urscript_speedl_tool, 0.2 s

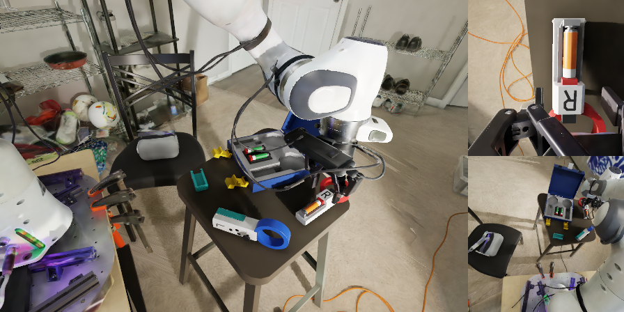R 239 434 390, 6 99 -8, -53 10 84, 62. Camera 441, 2 64 77, 100 -3 0

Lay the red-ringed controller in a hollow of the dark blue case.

speedl(in_tool([-0.006, 0.002, 0.049, 0.02, 0.01, 0.00]), a=5)
rq_move(75)
